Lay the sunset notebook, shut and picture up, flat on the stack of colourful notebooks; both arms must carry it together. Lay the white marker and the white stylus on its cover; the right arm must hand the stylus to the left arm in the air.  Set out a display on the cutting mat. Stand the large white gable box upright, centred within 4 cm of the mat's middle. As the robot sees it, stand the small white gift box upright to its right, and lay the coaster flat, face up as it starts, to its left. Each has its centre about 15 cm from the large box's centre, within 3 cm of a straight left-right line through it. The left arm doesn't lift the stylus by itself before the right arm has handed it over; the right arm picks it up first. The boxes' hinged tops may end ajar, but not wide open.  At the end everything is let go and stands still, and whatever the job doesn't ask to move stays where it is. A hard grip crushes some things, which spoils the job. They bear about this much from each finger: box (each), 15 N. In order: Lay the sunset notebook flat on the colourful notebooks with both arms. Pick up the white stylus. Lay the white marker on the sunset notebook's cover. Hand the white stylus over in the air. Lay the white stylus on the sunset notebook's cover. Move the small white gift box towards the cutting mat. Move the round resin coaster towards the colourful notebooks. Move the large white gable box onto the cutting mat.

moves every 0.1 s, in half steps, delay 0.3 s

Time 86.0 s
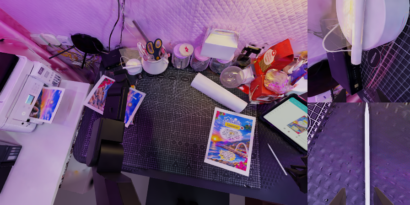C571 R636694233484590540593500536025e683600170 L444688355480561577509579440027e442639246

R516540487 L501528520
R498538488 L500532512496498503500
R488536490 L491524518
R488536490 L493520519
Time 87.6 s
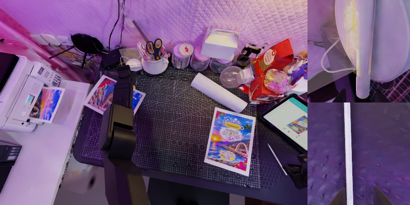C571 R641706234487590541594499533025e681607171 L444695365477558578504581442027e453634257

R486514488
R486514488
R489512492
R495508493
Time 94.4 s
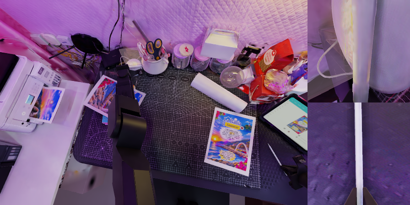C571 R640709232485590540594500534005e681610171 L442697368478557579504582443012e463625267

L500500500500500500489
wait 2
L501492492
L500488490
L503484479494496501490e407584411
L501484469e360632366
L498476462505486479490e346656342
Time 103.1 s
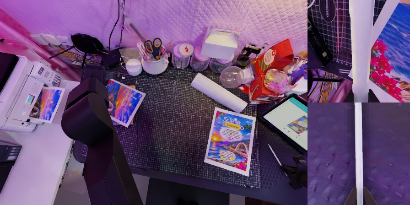C571 R640709232485590540594500534005e681610171 L421684345489592537492537407013e444602265

L562486432518518501490e502822342
L562486432518518501490e502822342
L562486432518518501490e502822340
L560486432518518501490e502822340
L558486430518518501490e500822340
L558486430518518501490e500822340
L558486430518518501490e500822340
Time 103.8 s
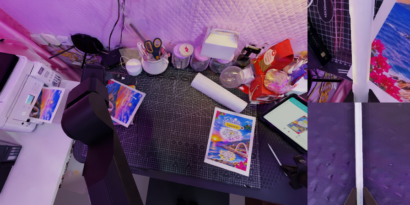C571 R640709232485590540594500534005e681610171 L422684345489592537492537407013e444602265

L558486430518518501490e500822340
L558486430518518501490e500822340
L558486430518518501490e500822340
L558486430518518501490e500822340
L558486430518518501490e500822340
L558486430518518501490e500822340
L558486430518518501490e500822340
L558486430518518501490e500822340
L558486430518518501490e500822340
L558486430518518501490e500822340
L558486430518518501490e500822340
L558486430518518501490e500822340
L558486430518518501490e500822340
L558486430518518501490e500822340
L558486430518518501490e500822340
L558486430518518501490e500822340
L497502509500500500490
L492504515
L487506522
L482508517
L475496520507498509490
L468484529514496512490
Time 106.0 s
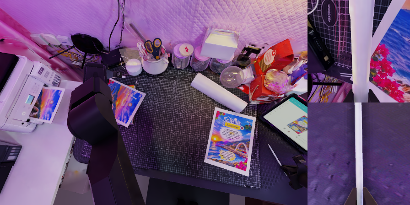C571 R640709232485590540594500534005e681610171 L423685347491593536492536407013e447607265

L468468531520494511490e493498497
L462464532524492512490e494530485
L463468512517494516490
L486484498515494504490e488564463
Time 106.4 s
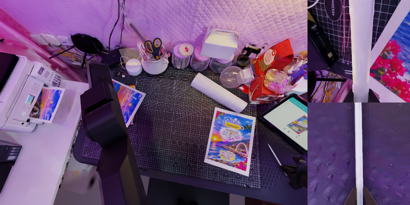C571 R640709232485590540594500534005e681610171 L421684352487589543493543410013e450618264

L503488483509498503490e477554459
L474478462496504525490
L488474459501502508490
L502480459498502502490
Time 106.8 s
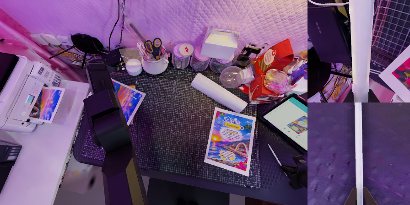C571 R640709232485590540594500534005e681610171 L422681353483586549494548413013e450627260

L500486460497502505490
L493490471
L488492476499500504490
L488496472496500503490e475502480
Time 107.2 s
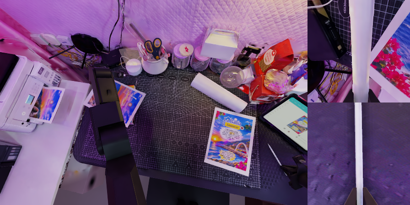C571 R640709232485590540594500534005e681610171 L425680345485587547493546412013e449636254

L486500472494500503490e473500480
L480500473495500505490
L484498478497500505490
L489500479495500505490
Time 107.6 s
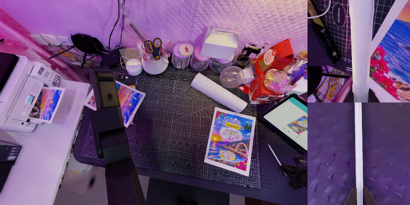C571 R639709232485590540594500534005e681610171 L427679342487588545493545411013e447638251

L486502478494500503490
L483500480
L477500481499498506490
L480502487
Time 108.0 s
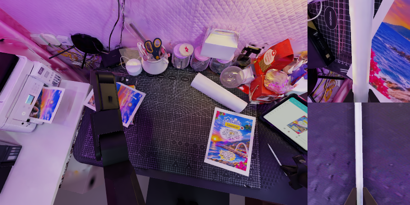C571 R639709232485590540594500534005e681610171 L429679339489590543492542410013e446638249

L480500489
L480498491
L480498491
L480500491
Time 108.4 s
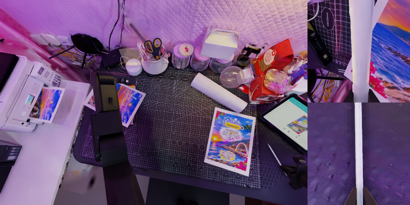C571 R639709232485590540594500535005e681610171 L429679338488590543492542410013e445639248

L483500493
L491500495
L495500497
hold
hold
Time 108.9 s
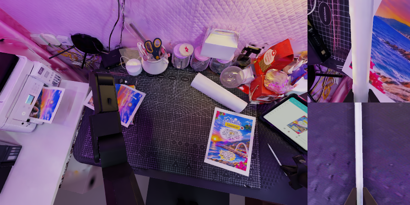C571 R639709232485590540594500535005e681610171 L426679337487590542492542409013e445639248

hold
hold
hold
R500494500 L501504494496504501490
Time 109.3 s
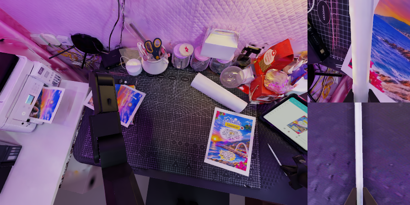C571 R639709232485590540594500535005e681610171 L426679337486590542492542409013e444639247

R498490500 L504510487494510501490
R493470497 L504522471488522504490
R489450494 L508534458484530504490
R473430496 L503538457485528506490
R462424500500496502496 L507534465486528504490
R454428503503494504496 L512528474488524502490
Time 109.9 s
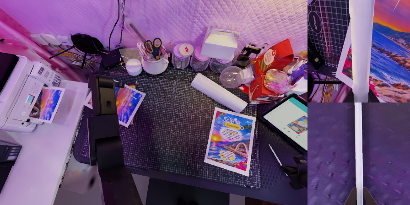C571 R640706231486591540594500533005e681608171 L427683332491592537480535408013e440638245

R454430519505492503496 L509526478490518502490
R453430534504492501496 L508528485494516501490
R450426542509492503496 L510530484494516499490
R459448533509494505496 L508522487494510499490
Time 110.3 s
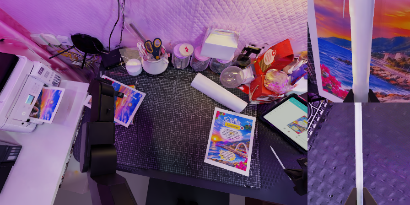C571 R633695229485592536593501536005e682602171 L427689326494595531465527410013e435637240

R458454531507492503496 L503516493
R451450538504492501496 L504516497
R437434552509490505496 L505522495498502498490
R450450540509490507496 L508522497
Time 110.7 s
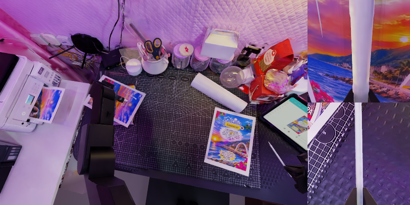C571 R628686233485593535592500539005e682602172 L428692324495596529458524412013e434638239

R451458536509490505496 L508522497
R447460537504490501496 L508520497
R440458542509490505496 L508518497
R433470541509488505496 L510516496497500496516
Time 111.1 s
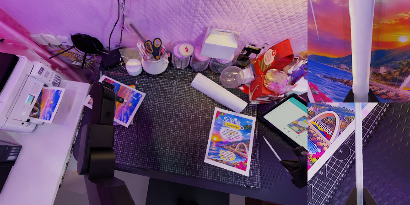C571 R620679239483592534590500543005e681607175 L427693324494596529457524413013e434638238

R435484536504486501496 L510514498497500494516
R425486538505484505496 L512512498497500494514
R429492535505484503496 L510502500
R434494534502486502496 L512490502
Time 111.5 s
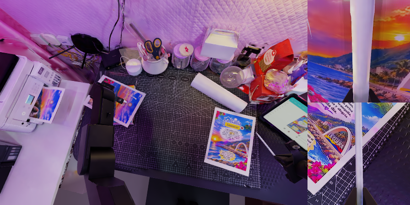C571 R609674246480592535587500550005e679616182 L426694323494596528457523413026e434638238

R433494535503488504496 L509486503
R441498537504488501496 L520464497504502497500
R445500535502488500496 L535438493510502496500
R464498528502494500496 L524448500510506498500
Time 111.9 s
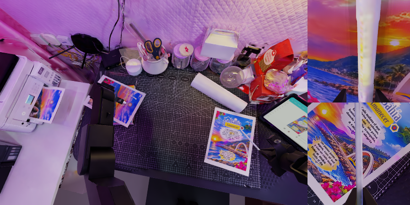C571 R595672251474591533581501559005e673626192 L427695322496596526458522412027e434638238

R469498525502494502496 L531462489510504496500
R471500523502494498496 L543460479511500492500
R462498530502492500496 L559448477515504492500
R467496521502494502496e484496543 L539460490511504494500
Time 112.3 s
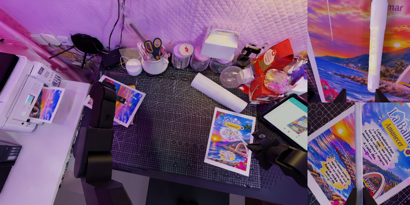C571 R587672254472591532577501564005e667632202 L432687321497595530459526413027e432638235

R477500520502496500496e488490540 L539460490513504494500
R473498520502492498496 L545458477513500492500
R464498526500492500496 L560454470515502492500
R467498519500494502496 L547464487513504492500
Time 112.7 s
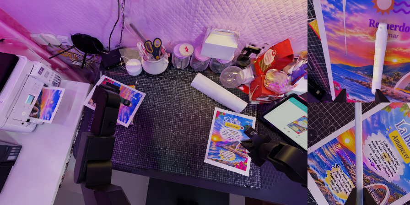C571 R581673257471591531574500567005e664634208 L440680317501593536460534415027e431641231

R465498524502494500496 L548468484515504492500
R460500526500492500496e472492555 L561476474516502487500
R456496529502492502496e474486555 L563484476515504490500
R454494531502490498496 L565490476518504487508
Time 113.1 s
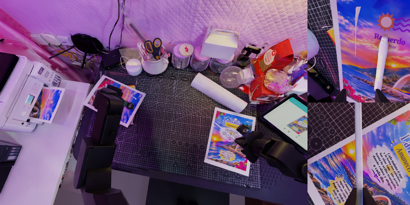C571 R575673259470591529571501571005e660634215 L447672312503590544462542417027e431644226

R444502533502488498496 L562490472522500486509
R434498534502488502496 L568498467520500485505
R437496536502488502496 L574498468522502484500
R439500540500488498496e452478566 L566490468524500486500
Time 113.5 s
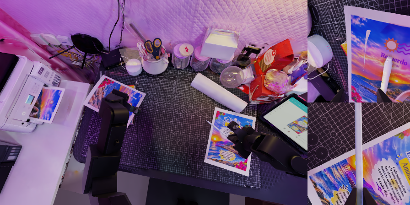C571 R565673264468591527565501576005e654633224 L458670307510584554465554423035e437653220

R441500537500488498496e452472566 L564494466520500485500
R442494541504488497496 L566494466522502486500
R439500536500488500496 L564492466524500486500
R438502532500488500496 L561498464520498485500
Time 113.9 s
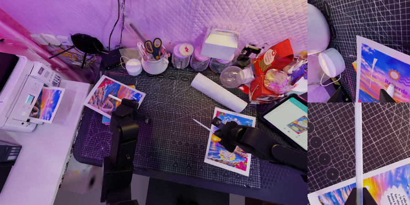C571 R553673269465591523557501582005e644633234 L471671300518575564470566432035e449665210

R437496538502490500496 L561498464520498485500
R437498540502488500496e443472549 L559494465522498484500
R441498537500488500496e445470547 L559498463518498485500
R443496539501490496496 L557500465516498485500
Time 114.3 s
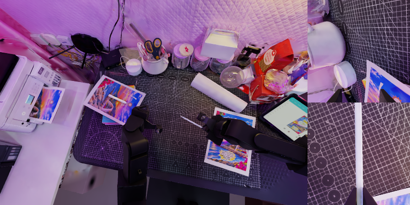C571 R541673274463591520549501587005e634631243 L483669295523562575475579443035e464674198

R441500539502490498496 L552494470518500487500
R438500534500488500496 L550500468514500486500
R465496526 L529502479507498491500
R478498526502500498496 L513500490503498493500
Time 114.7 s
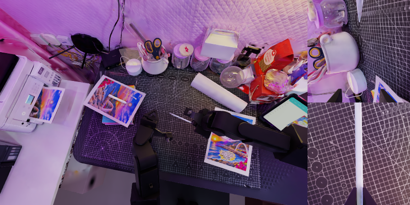C571 R529673279461591517540500591005e625627250 L494669289528549583481587455035e478678186

R475498522502496500496 L506494499
R465496522502494500496 L505498495e493498491
R469492519500496500496 L505500495e491498491
R476494518500496500496 L505500495
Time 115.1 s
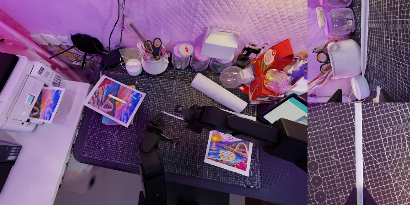C571 R523674283461591515536500593005e617626253 L498669286529545585484589458035e484679180

R482496517 L508498497502502500500
R484496517 L508496499
R485494510502498500496 L508498497
R485494510 L508498499e485498496
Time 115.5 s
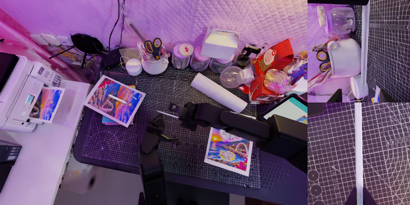C571 R518673285460591514534501594005e613625255 L498669286528544585486590458035e484679179

R484492513502496500496 L508498499e483498497
R483492511 L504500497
R489492510
R495496507
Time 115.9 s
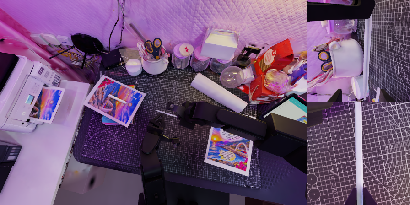C571 R516674286460591513532500595005e611624256 L499669286529543585486590459035e483679178

R497496507
R497494505
R497494505
R497494505
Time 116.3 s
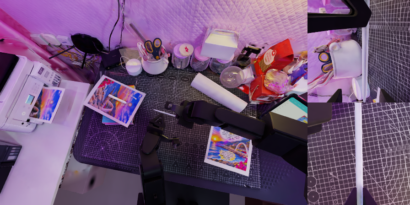C571 R515673286460591513531500595005e609624257 L499669285529543585486590459035e482679178

R496498503
hold
hold
hold
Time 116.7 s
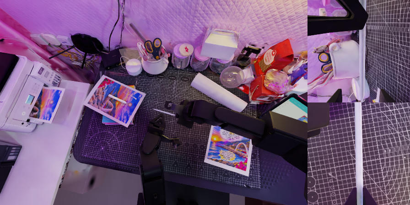C571 R515673287460591514531500595005e609623257 L499669285529543585486590459035e482679178

hold
L503504506
L504508512
L507514519502500498500
L508516525
L508520523
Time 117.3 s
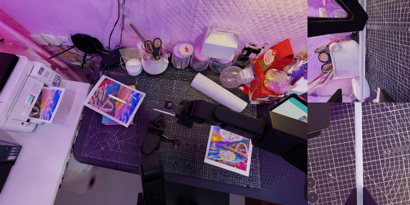C571 R515673287460591514531500595005e609623257 L499669286529543586486590459035e482679179

L507512521e495500517
L509508521e490500516
L509510519
L503508522
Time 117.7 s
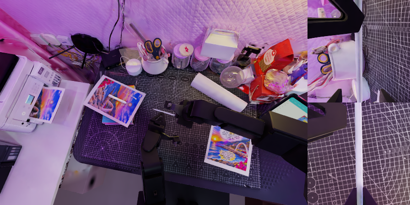C571 R515673287460591514531500595005e609623257 L500671289529542586487591460035e482679180

L505506517
L504504516
L504502514
L504500512
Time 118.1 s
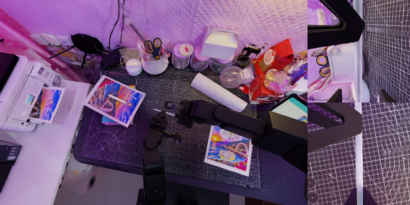C571 R515673287460591514531500595005e609623257 L501673291529543586487590460035e482679181

L502500510e493500509
L502500510502500500465e493500507
L499502508500500502465
L499502506500500500481
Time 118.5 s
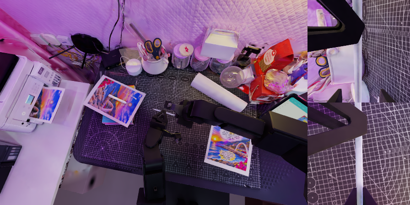C571 R515673287460591514531500595005e609623257 L502673291529542586488591460035e481679182

L501500504
hold
hold
hold
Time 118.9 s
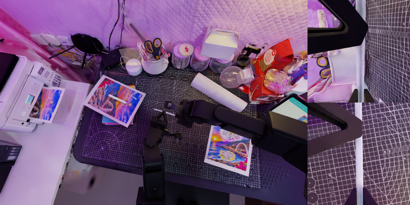C571 R515673287460591514532500595005e609623257 L502673292530542586487591460006e481679182

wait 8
L498500500500500500514
L498502500500500500512
L501502504500500500509
L503498506
L505498507
L505500505
L507500503
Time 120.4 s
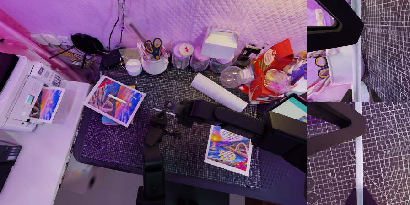C571 R515673287460591514532500595005e609623257 L501674293529542586487591460017e481679183

L506498501
L506496499500500500484
L506496499500500500484
L508496497502502498495e494500499
